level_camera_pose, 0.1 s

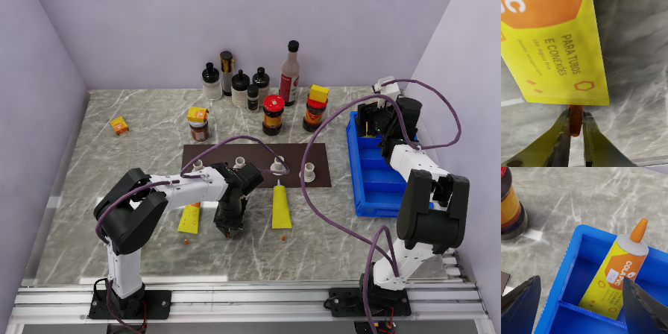R 344 798 675, -20 35 92, 96 -12 25, 60. L -58 940 371, 3 100 2, 97 -2 -25, 12. Camera 957, 0 85 53, 100 0 0
R586699419480535592596488525060 L486735343503600502597498475012

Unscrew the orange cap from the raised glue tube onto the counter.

R596699425497527596600500504059 L485735340501600499597499474000
